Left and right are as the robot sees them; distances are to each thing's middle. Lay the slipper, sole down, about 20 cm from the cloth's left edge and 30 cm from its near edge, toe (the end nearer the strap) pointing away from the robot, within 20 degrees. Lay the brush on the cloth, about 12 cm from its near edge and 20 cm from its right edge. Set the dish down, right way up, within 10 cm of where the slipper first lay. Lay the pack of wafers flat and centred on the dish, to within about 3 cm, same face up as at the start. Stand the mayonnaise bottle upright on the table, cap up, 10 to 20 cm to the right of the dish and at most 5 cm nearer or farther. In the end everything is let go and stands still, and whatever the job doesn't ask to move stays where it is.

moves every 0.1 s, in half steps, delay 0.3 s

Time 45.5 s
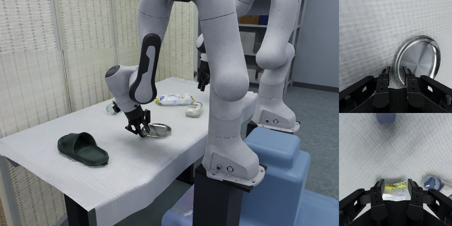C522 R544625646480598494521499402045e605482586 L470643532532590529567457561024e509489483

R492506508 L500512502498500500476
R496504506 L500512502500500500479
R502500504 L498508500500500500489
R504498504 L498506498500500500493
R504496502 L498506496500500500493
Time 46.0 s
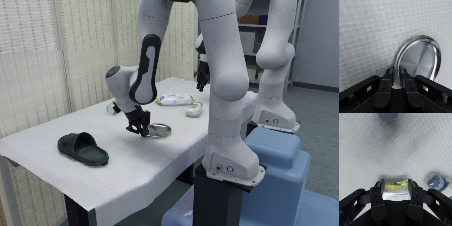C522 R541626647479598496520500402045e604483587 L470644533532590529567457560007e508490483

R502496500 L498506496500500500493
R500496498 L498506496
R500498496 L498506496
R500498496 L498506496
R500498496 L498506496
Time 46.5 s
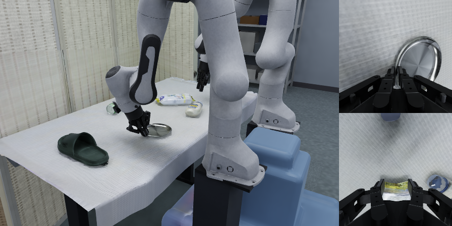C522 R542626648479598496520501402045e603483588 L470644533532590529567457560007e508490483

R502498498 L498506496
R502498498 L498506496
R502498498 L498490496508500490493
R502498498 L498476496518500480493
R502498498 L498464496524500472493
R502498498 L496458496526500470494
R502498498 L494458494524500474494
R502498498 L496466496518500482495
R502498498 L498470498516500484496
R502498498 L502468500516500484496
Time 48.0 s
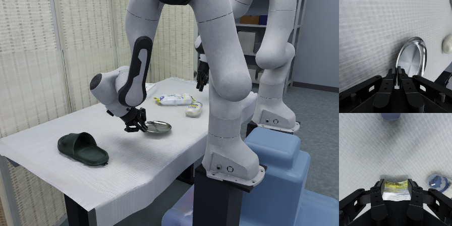C522 R542626648478598497520501402045e603483588 L470637533549575545555434550004e503492478

L504476498506502494497
L504476500506502494497
L504476498504502496497
L502478496
L502484496
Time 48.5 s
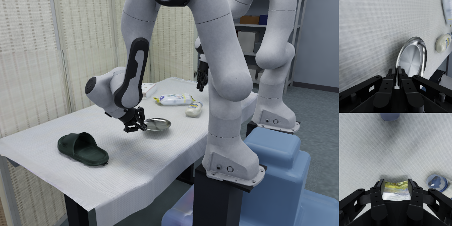C522 R542626647479598496520501402045e604483588 L470636533552571548553430548004e501493477

L502488496
L504492496
L504494498
L506498498
L506500498
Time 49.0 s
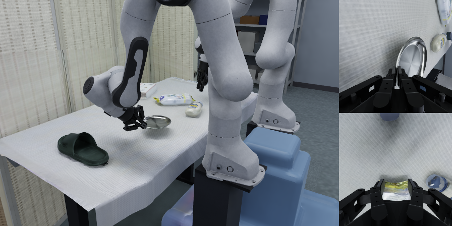C522 R542626647479598496520501402045e604483588 L470634533553569549551428546004e502492477

L508502498
L506504498
L504504498
hold
hold
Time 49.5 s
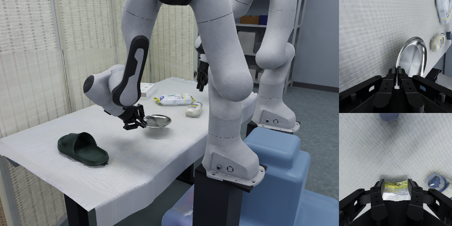C522 R542626647479598496520500402045e604483588 L470633533553569549552428546004e503492477

hold
L496502498
L498502498
hold
hold
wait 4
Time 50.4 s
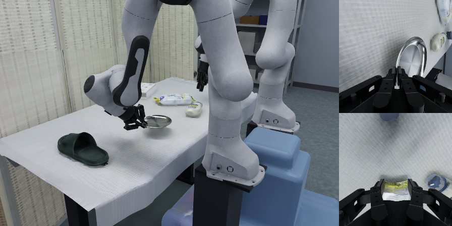C522 R542626647479598496520500402045e604483588 L470633533553569549552428546004e503492477

L486502526500508498497
L471504552500518498497
L457504578500526498497
L461506572502522496497
L459512582502524494497
L459516582502526492497
L453516588502528490497
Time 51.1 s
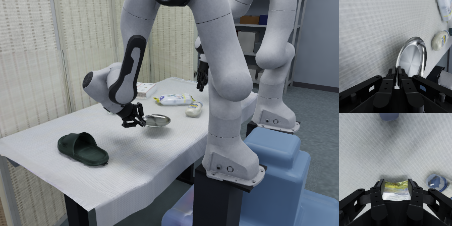C522 R542626647479598496520500402045e604483588 L467632539555572543558430542004e500494479

L461514572502522490497
L457516576500522490497
L455518578500526492497
L451516587500530492497
L459516572500522492497
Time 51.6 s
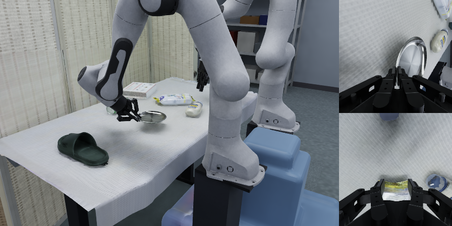C522 R542626647479598496520500402045e604483588 L461633551561571534564430533004e492501484

L457518576498524492497
L455520576498526492497
L449520581498530492497
L453538574498524492497
L459556560496520492497
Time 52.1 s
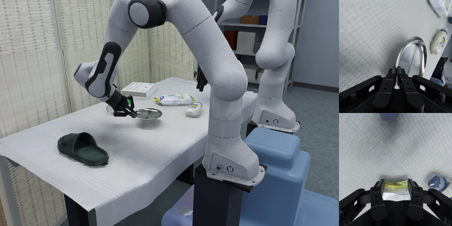C522 R542626647478598496520501402045e604483588 L455633564566571525568430522004e485510490

L472564536496512492497
L480560518496508492497
L486546506496504494497
L490534502496504494497
L492520500496504496497
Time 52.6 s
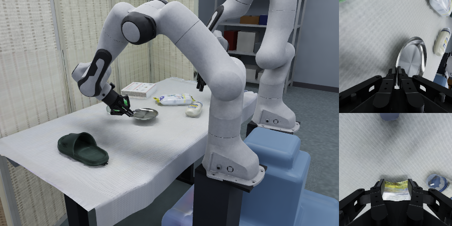C522 R542626647479598496520501402045e604483588 L450638574568571518569429514004e479520497

L492512502496504496497
L494508502496504496514
L494508502496504496513
L496510500496504496511
L496512500496504496500
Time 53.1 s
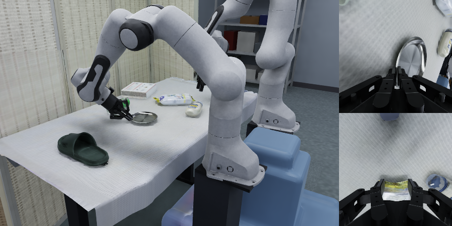C522 R542626647479598496520501402045e604483588 L449642574569570518568429515004e477525498

L496512502
L496510504
L498506502
L498506502
L498504502
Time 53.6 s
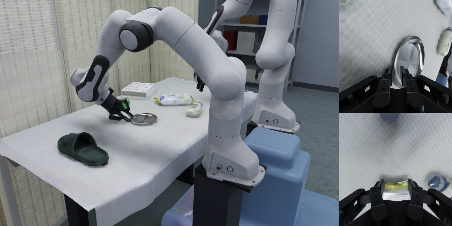C522 R542626647479598496520501402045e604483588 L449643574571569515567427515016e477526499

L500504502
hold
L490490500
L478480498
L454456492
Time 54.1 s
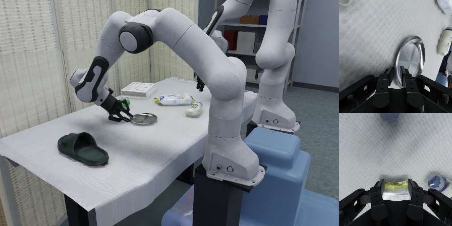C522 R542626647479598496520501402045e604483588 L449643574571569515567427514016e476527500

L434434485
L456428506506512506529
L484432530512526512529
L515442552518538518525
L537444566522546520517
L543450568524548522508
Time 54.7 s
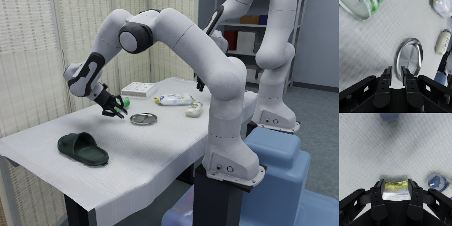C522 R542626647479598496520501402045e604483588 L440635574569571515570430512028e477527501

L539454568524548524500
L535464566526548524500
L533472564526546524500
L533480566526546524500
L533484566526548524500
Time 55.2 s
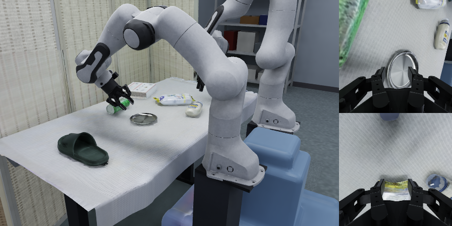C522 R542626647479598496520501402045e604483588 L447629589562578505578439484045e481525507

L533486568526548524500
L533486570526548524500
L533484572526548524500
L533484572526548524500
L531484572524548524500
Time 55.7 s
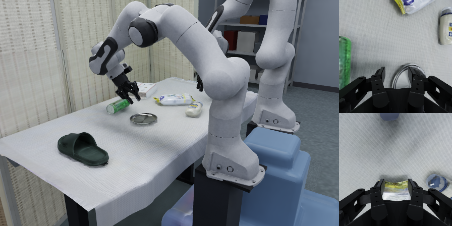C522 R542626647479598496520501402045e604483588 L454629604551586501577455455045e486524514

L531484572524548524500
L531486574524548524500
L531486576526548524500
L529488572524546522500
L525490564522542518500
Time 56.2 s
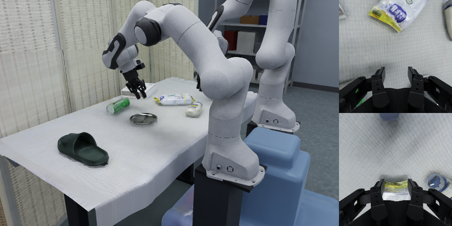C522 R542626647479598496520501402045e604483588 L460629617538592500568472432045e491524519

L519490554520536514500
L508492536514526510500
L504494528512522508500
L502494526512520506500
L504492526512518506500
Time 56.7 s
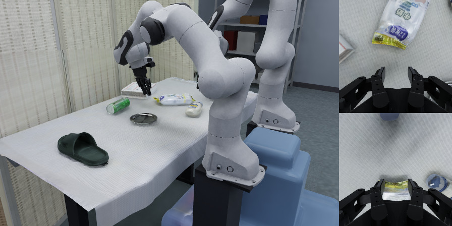C522 R542626647479598496520501402045e604483588 L467628631525597503551489415045e495524525

L506492526512516506500
L508492524510516506500
L508490524510516504500
L508490524510516504500
L504490522510514504500
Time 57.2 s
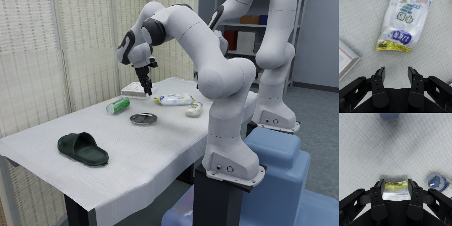C522 R542626647479598496520501402045e604483588 L468628634522597504545494411045e497525526

L502492516508512502500
L500492510506510502500
L498492506506508500500
L498492506506506500500
L498490506506506500500
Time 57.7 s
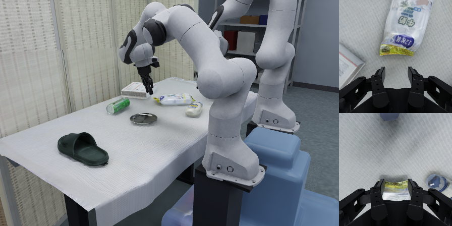C522 R542626647479598496520501402045e604483588 L469628637520598506540497408045e497525527

L498490504504504500500
L498492500
L498496498
L498498496
L500500496
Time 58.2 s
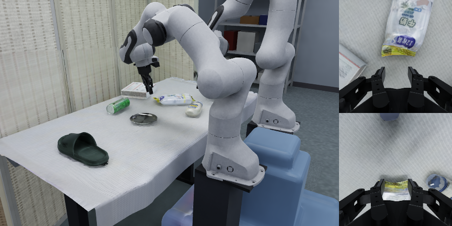C522 R542626647479598496520501402045e604483588 L469628638519598507538499407045e497525527

L502500496
L504500496
L504502496
L504502496
L502502496
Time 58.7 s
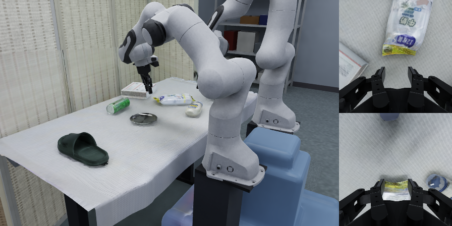C522 R542626647479598496520501402045e604483588 L469627638519598508537500407045e497525527

L502500496
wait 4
R500520500 L502518500
R498542502 L506538500
R496560502 L508558500
R492572504 L506570502
R488574506 L504576504
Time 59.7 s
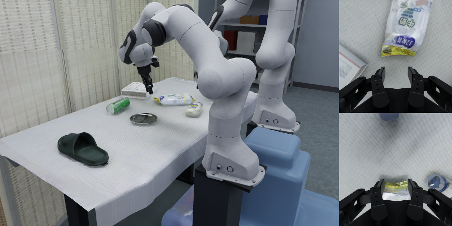C522 R542627647479598495520500402045e602483589 L470628638519598507537500407045e497526527

R486574506 L502574506
R486560506506498500500 L500562508
R488548508506498500500 L498550510
R492534510506498502500 L498536510
R494522510506500502500 L496526510
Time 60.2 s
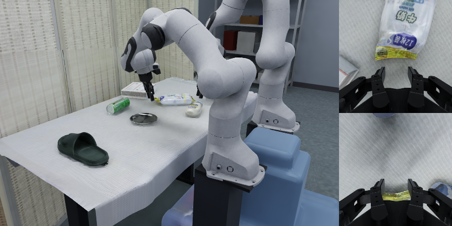C522 R542638646480598494519498402045e595487595 L471639637520598508537499407045e496529528

R486514510506500504500 L504518512
R476506508506500504500 L514512514
R470502506506500504500 L522512514
R466502504506500502500 L526510512
R470502502506502502500 L524510508
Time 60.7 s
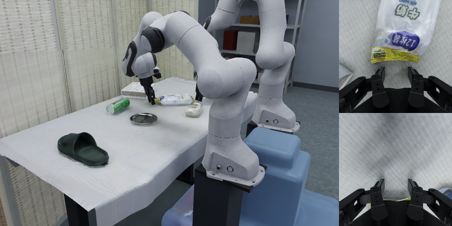C522 R540643646480598493520497402045e589490599 L473643637521598508537500407045e495532529

R472504500506502502500 L520508506
R476502500506500502500 L516506502
R476502500506500502500 L516506502
R476488498506500502500 L516492502
R478474498506500502500 L516478502
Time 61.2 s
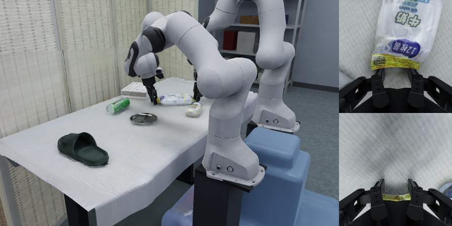C522 R537643647480598493520497402045e588491599 L475644639520598508536500407045e496531530

R470452486506500502500 L508456488
R464430474506500502500 L500436474
R453420451506500502500 L490432454
R451418433 L487436438
R457428428 L493448434494498496500
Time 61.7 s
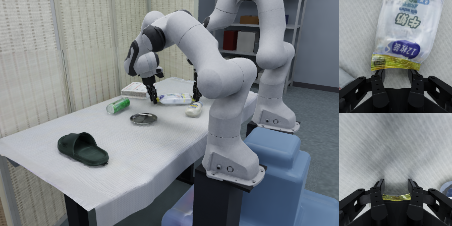C522 R536642647481598494520498402045e589490598 L475642639519598509536501407045e497530529

R467442432 L501464436496500492500
R475456442 L511476446496502492500
R481466452 L516484458498502490500
R484470460 L518488468498502490500
R484474466 L520490476500500490500
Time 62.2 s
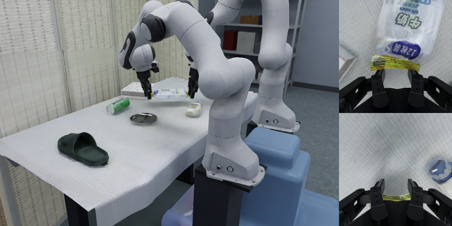C522 R528633637481598495520499402045e592486591 L466632629516598508538502408045e496521522

R484474470 L518488480500500492500
R484474472 L518488482500500492500
R484474472502500506500 L518488484500502492500
R484474472502500506500 L518488484502502492500
R486474476502500506500 L520490490502502492500
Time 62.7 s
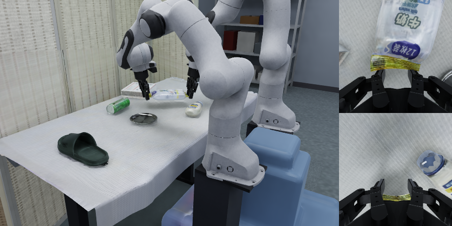C522 R526632633481598495520499402045e593486589 L465632624516598507538500408045e495518519

R488474480502502506500 L522490494502500492500
R490476484502502506500 L524490498502500492500
R492476486502502506500 L526492500502500492500
R492476486502502506500 L526492502502500492500
R492476486502502506500 L526492502502500490500
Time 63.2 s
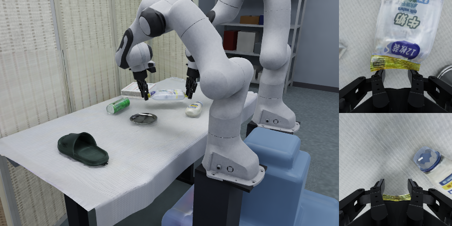C522 R525632631481598495521499402045e594485588 L464631622516598507538500407045e495516518

R490478488502502506500 L524494502500500492500
R488482490 L520496502500500494500
R488486494 L520498502
R488492496 L518500504
R486494498 L518502504
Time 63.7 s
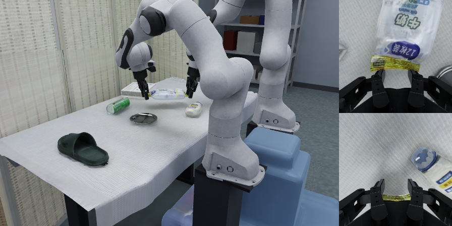C522 R525630630481598495520499402045e595485587 L464630622518598508538501407045e496515517

R486496498 L516502504
R486496500 L516502504
R486496500 L516502504
R486496500 L516502504
R486496500 L516502504
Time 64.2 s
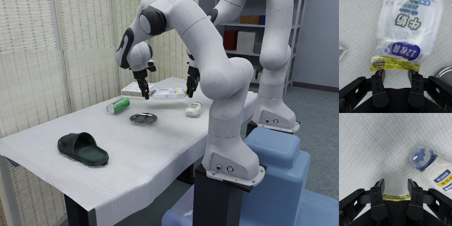C522 R525630629480598495520499402045e596484586 L465630622518598508538501408045e496515517

R486496500 L516502504
R486496500 L516502504
R486496500 L516502504
R470500476 L502506478
R453502451 L490508454
R441504435502498502500 L481510436
R433506423 L473512424
R431508421506496502500 L471512420
R435510429506496502500 L475510426
R437514431506496502500 L475510428500498498500
R435518433506496502500 L475510428
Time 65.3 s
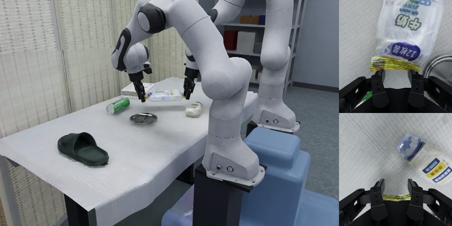C522 R520629620480598494519498402045e595484584 L459631612519598507538500407045e494513513

R437520437506496502500 L475508432
R431520435506496502500 L471510428
R427522433506494502500 L467510426500496500500
R427522437504494502500 L465508428
R423524435504494504500 L463508426
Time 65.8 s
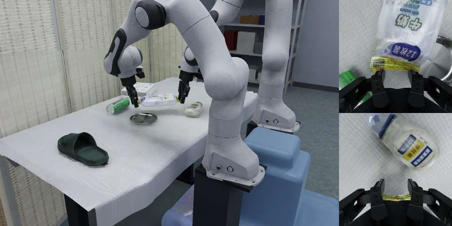C522 R512630603480598494520498402045e592485580 L451633596520598507538499408045e492509505

R423524435504496504500 L461508426
R425524439504496504500 L463508430
R429536445504496504500 L467520436
R430548453506496504500 L471532444500496502500
R444554475506496502500 L482536466
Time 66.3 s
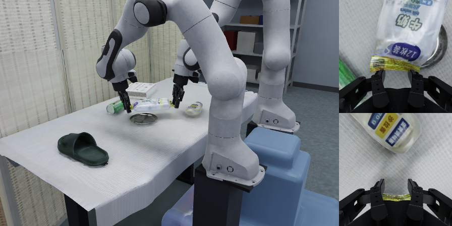C522 R503631589480598494521498402045e587486578 L443635581520598508539499408045e491506499

R454554494506496502500 L494538484
R462548510506496502500 L502532502
R466540518506498504500 L504528512
R466532520506498504500 L504522512
R466524518504496506500 L504518512
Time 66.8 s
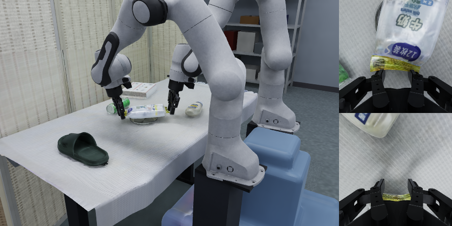C522 R499636580481598493522498402045e581489576 L439639572519598508540500409045e490506496

R466520516504496506500 L504516510
R464516516504496506500 L504514510
R480516518504496506500 L490514508
R494518520504496506500 L476512506
R510518522504496506500 L460512504
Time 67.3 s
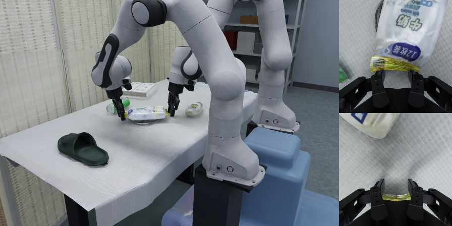C522 R499638581481598494522498402045e579490577 L439640572519598509541500409045e489507496

R526518524504496504500 L446512503
R536492524 L440488501
R542468524 L436462499
R540422524 L440420497
R540386522 L446384495
R538408520 L456398492
